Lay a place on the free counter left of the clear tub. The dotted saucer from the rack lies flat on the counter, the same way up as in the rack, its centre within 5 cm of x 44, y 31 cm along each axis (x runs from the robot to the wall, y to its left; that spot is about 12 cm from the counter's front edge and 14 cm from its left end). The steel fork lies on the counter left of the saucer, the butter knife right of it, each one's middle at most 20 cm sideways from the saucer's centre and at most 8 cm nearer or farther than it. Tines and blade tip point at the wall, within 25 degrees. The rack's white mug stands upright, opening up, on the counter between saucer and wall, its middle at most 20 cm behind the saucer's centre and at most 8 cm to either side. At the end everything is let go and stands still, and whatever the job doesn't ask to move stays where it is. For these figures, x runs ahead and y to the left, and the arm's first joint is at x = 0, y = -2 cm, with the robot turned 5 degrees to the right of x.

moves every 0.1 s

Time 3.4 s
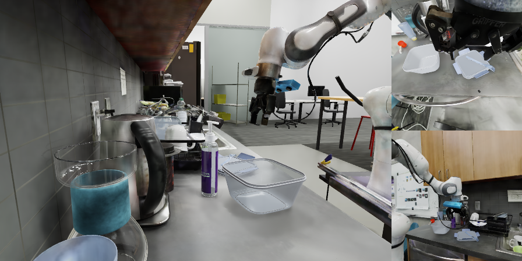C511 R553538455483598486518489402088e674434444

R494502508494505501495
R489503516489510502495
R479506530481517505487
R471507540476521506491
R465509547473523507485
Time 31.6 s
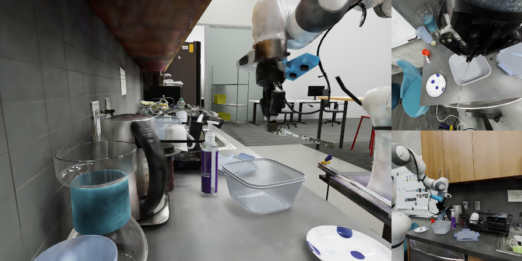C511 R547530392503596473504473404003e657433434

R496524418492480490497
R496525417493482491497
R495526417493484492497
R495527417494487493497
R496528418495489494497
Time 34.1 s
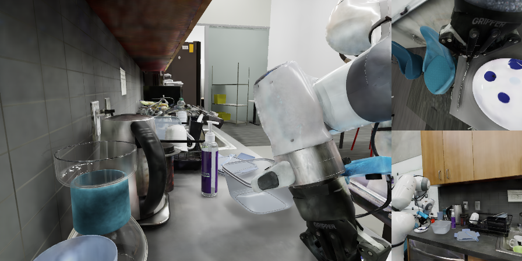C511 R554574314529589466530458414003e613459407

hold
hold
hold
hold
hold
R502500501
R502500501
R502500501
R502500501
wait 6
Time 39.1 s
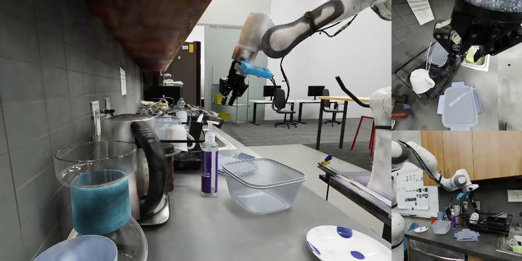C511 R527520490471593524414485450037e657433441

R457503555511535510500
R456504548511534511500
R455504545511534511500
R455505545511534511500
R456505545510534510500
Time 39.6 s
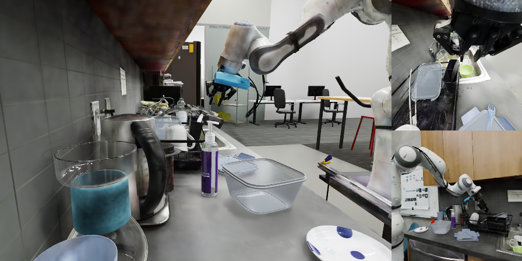C511 R517521506474584547403478486037e644436444

R463505539509529508500
R467503531507524506500
R476502519505515504500
R483500511503508501500
R489498506502504500500
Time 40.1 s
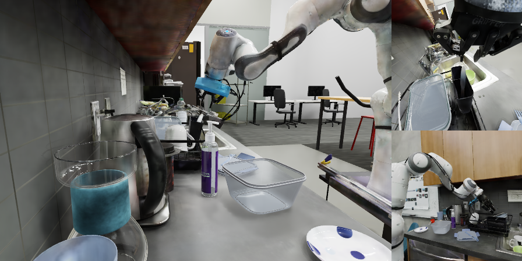C511 R508523516482578560405470511037e631441448

R493498504
R495498503
R496499502
R496501502
R497502501
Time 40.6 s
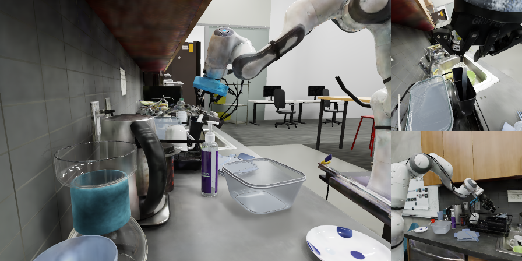C511 R507522517483578561405470512037e629442448

R498502501
hold
hold
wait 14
R498511504500499499500
R495523508500497497500
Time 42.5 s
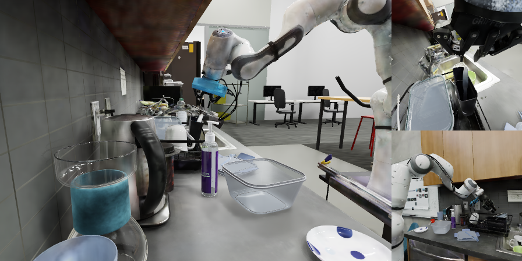C511 R507523517484577561405471512037e628442448

R493534514501497496500
R490541519501496496500
R487539521500496498500
R485533521500497500500
R485520517500497501500
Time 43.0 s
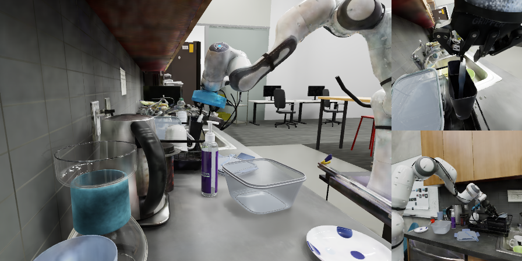C511 R507535522487578561404476511037e623445450

R486510511500497502500
R487505507500498502500
R489505506
R489505506
R489505505
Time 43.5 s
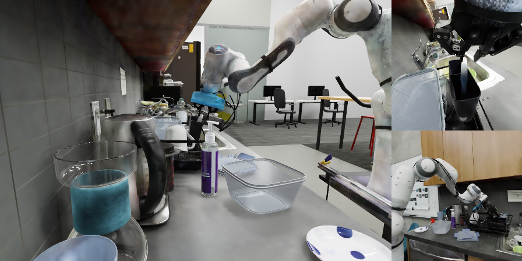C511 R506536523487578562404475510037e622446451

R490505505
R493503503
R496501502500499500463
R499499500500499500463
R500498499500499499466
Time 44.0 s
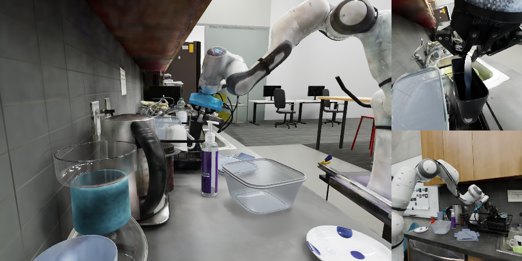C511 R503537524485577561404474509020e620448452

R501499499500499499475
R503499499500499499485
R503500499500500499486
R503500499500500500486
R503500499500500500486
R503500499
R503500499
R503500499
R503500499
R503500499
R503500499
R503500499
R503500499
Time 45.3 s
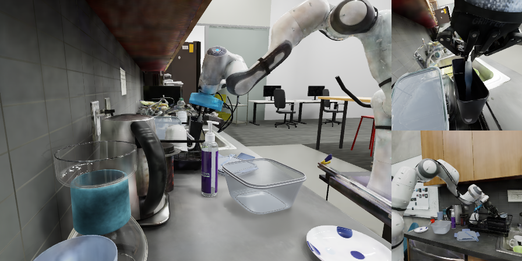C511 R503537524484577561404474508014e620448452

R503500499
R503500499
R503501499
R503501499
R502501499
R505492504
R507483509
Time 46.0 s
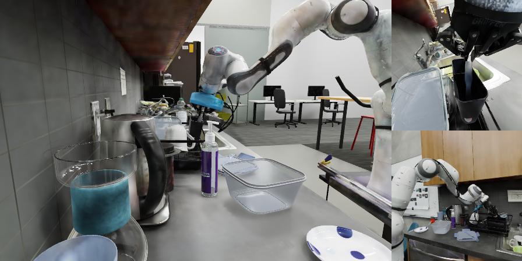C511 R503536524484577561404474508014e621447452

R510468516
R513456522
R514446525
R513440526
R509446522
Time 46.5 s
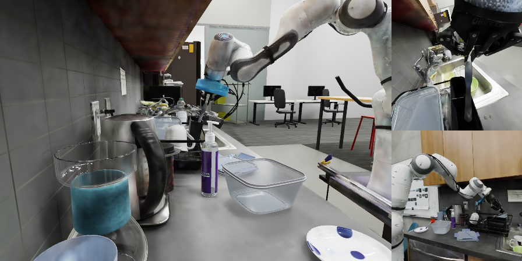C511 R510520534484577562404473508014e628443452

R504454518
R498472511
R493486505
R490494502
R489497501
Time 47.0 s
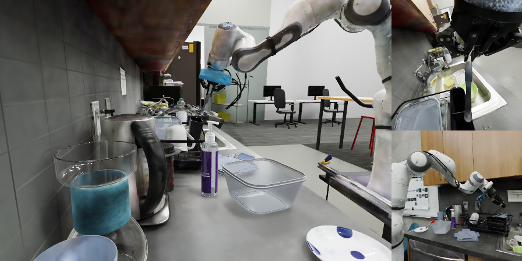C511 R513512537484577562404473508014e631441451

R489497501
R489497501
R489496501
R491497501
R494497501
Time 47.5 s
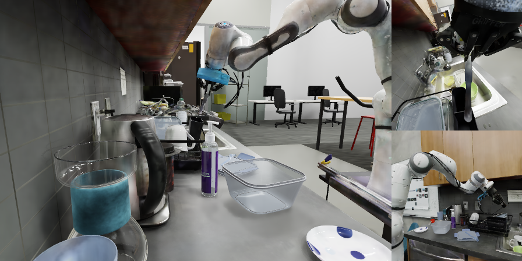C511 R510511537484577561404474508014e629442452

R498498501
hold
R502499500
R502500499
R502500499
R502500499
R502500499
R502500499
R502500499
R502500499
R502500499
R502500499
R502500499
R502500499
R502500499
R502500499
R511498486500495496490
R520497474500489492490
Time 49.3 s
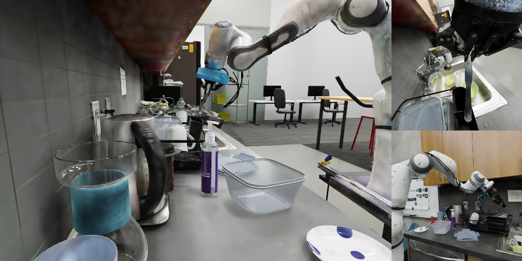C511 R510511537484578561404475507014e629443452

R534494453500480486490
R547490437501473482490
R552491423501469480490
R555494416501468480490
R549501412501469481490
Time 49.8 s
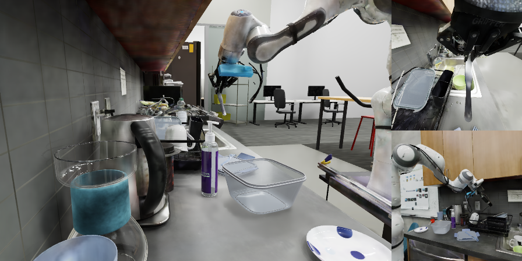C511 R524509512483581556404499472014e647435444

R542508412501471482490
R531514412500474483490
R522518413500475484490
R515520414500477485490
R511521416500478486490
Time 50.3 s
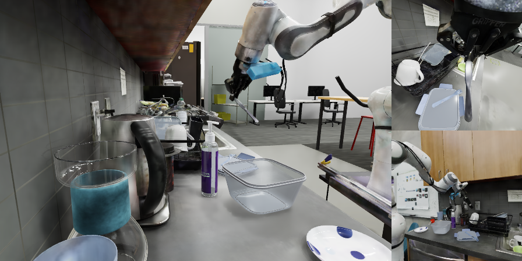C511 R534515477483584551421519442014e661433437

R509520417500478486490
R508519417500478486490
R506518417500478486490
R505517417501478487490
R504518417500479487490
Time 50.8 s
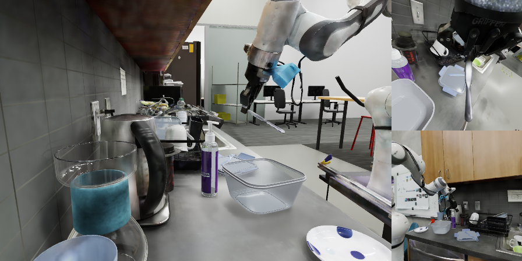C511 R539523443484587547445532423014e662433434

R502520416500479486490
R500521415500479485490
R497521414500479485490
R494520412500480486490
R492520411499481486490
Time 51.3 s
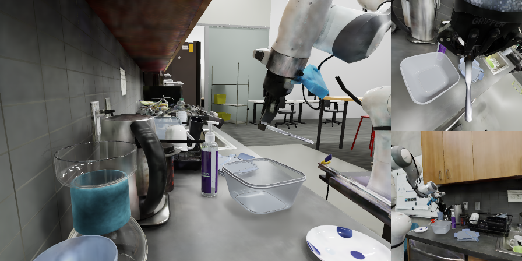C511 R545531411487588545475541412014e656434430

R492520410499482487490
R493520409499484487490
R493520408499486488490
R494521407499488489490
R493533412499490490490
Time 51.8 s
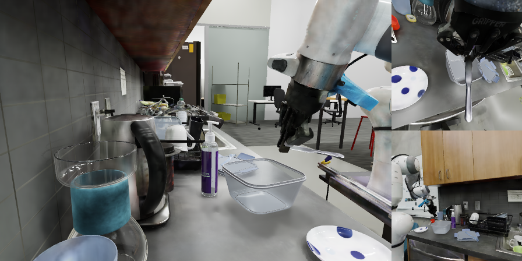C511 R549539378490590543501543410014e641437423

R493545419499491491490
R489565445500495494490
R485580469500499497490
R482579487
R480573494
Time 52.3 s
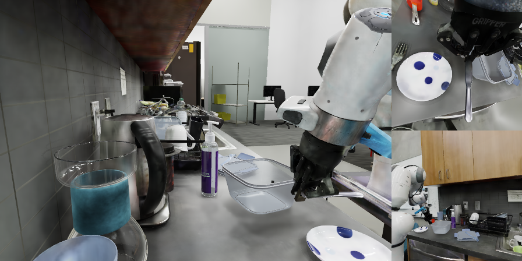C511 R551562363495590543512543411014e626446414

R481555496499502503490
R484539495499502504490
R486522493499501504490
R486511492498501505490
R486505492498501505490
